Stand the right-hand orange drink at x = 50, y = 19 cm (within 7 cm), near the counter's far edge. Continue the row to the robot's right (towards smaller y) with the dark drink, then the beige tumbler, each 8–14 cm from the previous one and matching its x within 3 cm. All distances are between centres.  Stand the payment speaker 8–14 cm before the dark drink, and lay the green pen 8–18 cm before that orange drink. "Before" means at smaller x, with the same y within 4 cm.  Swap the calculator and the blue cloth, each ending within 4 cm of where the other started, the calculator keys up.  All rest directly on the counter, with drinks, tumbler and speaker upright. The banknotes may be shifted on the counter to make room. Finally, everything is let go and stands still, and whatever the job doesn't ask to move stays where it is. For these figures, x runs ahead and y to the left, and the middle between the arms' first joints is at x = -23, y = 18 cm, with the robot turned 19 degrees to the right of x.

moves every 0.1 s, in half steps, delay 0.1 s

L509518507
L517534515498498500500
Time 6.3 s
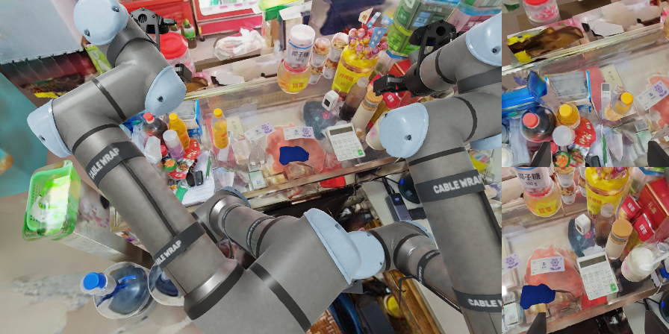C562 R597632376503588548600500495087 L450635386504589546600498494087

L536568527496498500494
L549596538492496501494
L566626551490496501490
L579648560488494503490
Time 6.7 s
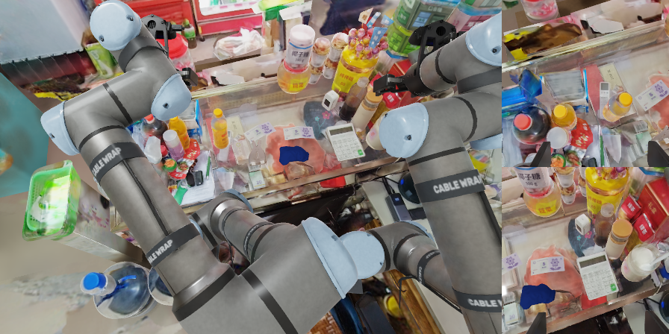C562 R597632376503588548600500495087 L454644389504590544600498495083

L588664565488494503490
L592672569488494503491
L592672567488494503490
L592668565488494503491
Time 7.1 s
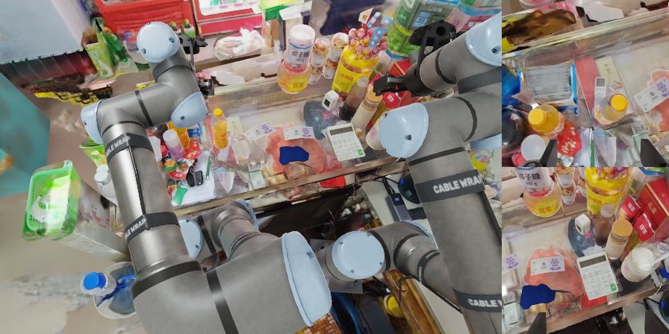C562 R597632376503588548600500495087 L464663398502592539600499498074

L579646556490496503492
L568626549492496501493
L551592534494498500500
L536566525
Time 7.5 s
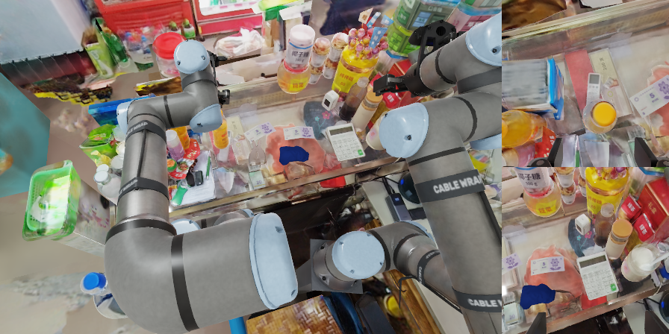C562 R597632376503588548600500495087 L473680404500594535600500500067

L521540514
L513522509
L506512503
L504506502
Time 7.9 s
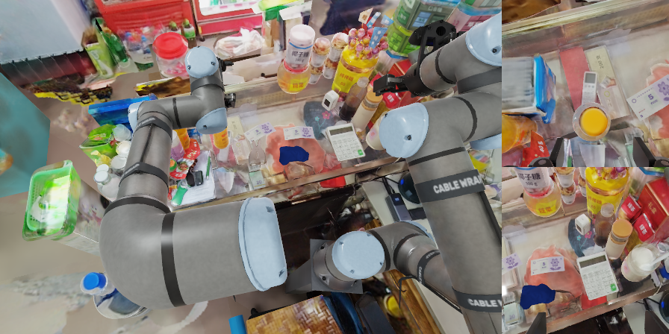C562 R597632376503588548600500495087 L476685406500594534600500500066

hold
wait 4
R505512516 L497516506
R509524531498496500500 L495532512
R517548563496494500500 L494552521
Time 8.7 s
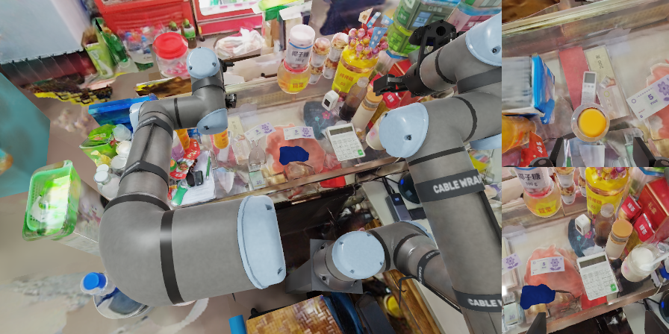C562 R597633377503588548600500495087 L476686406500594534600500500066

R525566590494490500500 L494566525
R534588618492488499492 L494570527
R542604639490486499492 L496568524
R547614653490486499488 L498556520
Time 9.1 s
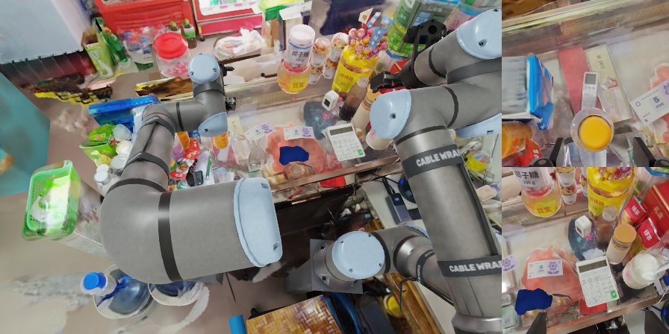C562 R600641388501589545600500499087 L475694409500594534600500500066

R549622661490484499488 L499542514
R550622664490484501490 L499526510500500500460
R550624666490484501493 L500514506500500500460
R550624666490484501492 L500506502500500500460
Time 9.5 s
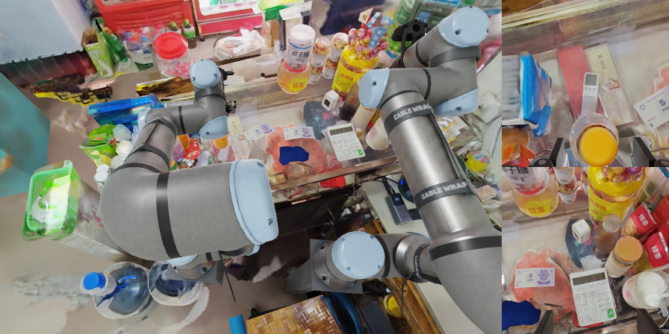C562 R606656408498591541600499505075 L475699411500594534600500500066

R550626666490484499493
R549622663490484499492 L500500500500500500460
R547618657490484499493 L500500500500500500461
R541602637492486501494 L500500500500500500461
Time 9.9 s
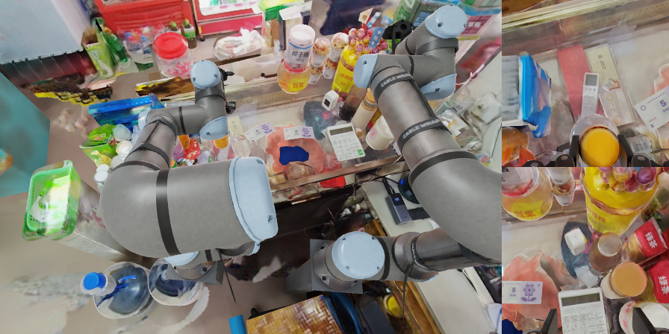C562 R611670428496593537599499512068 L475699411500594534600500500039

R536588617494488500495 L500500500500500500461
R525564586496492500500
R519546561496494500500
R511528537
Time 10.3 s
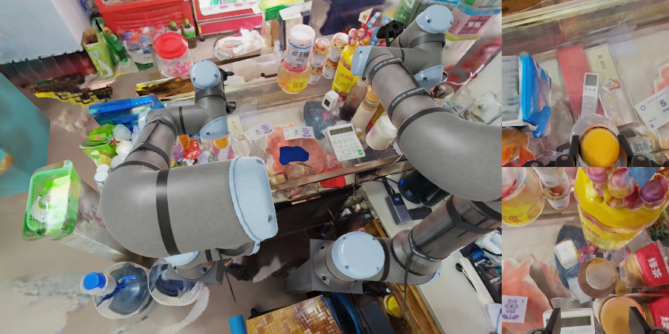C562 R615680441494594534599500517064 L475699411500594534600500500039

R508516521
R503508512
R502504506
hold
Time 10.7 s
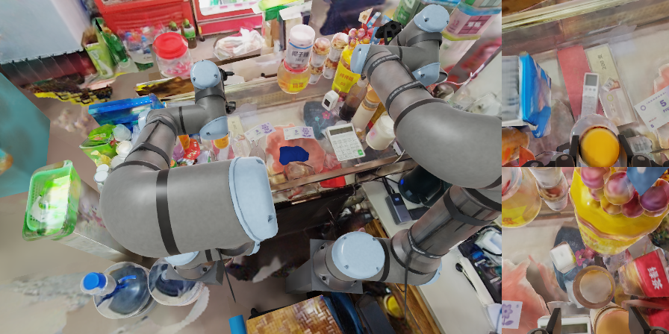C562 R616682443494594533598500518064 L475699411500594534600500500039

hold
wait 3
R498514506 L500478502
R499532514 L498454502
R498552524 L493432537
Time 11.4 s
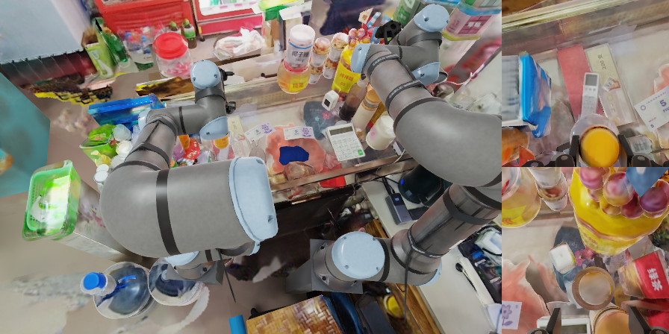C562 R616683444494594533598500518064 L475698411500594534600500500039

R496572530 L486414571
R496576530 L478430622
R494576529 L471452661
R496562522 L466472691
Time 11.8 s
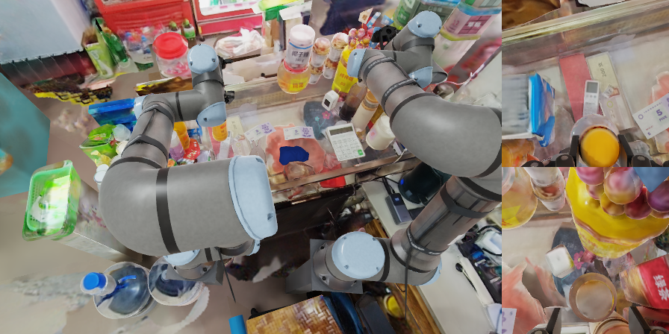C562 R616691447494594533598500518064 L474690421500594534600500500039

R495548518 L463486708
R497532510500500500460 L461494714
R498520506500500500460 L459500714
R498510504500500500460 L465520685
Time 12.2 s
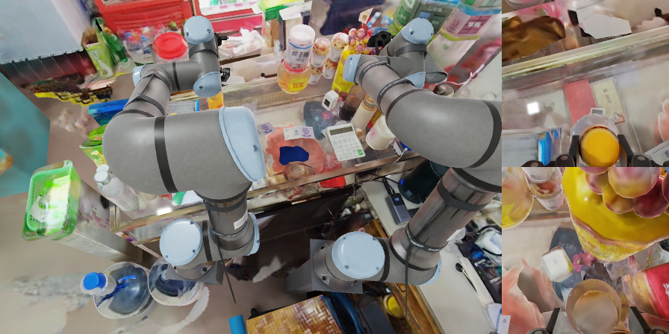C562 R616696449494594533598500518064 L469688445500594534600500500039

R498506502 L471538655
R498504500500500500460 L480552604
R498502500500500500461 L487560565
R498502500500500500461 L493552537
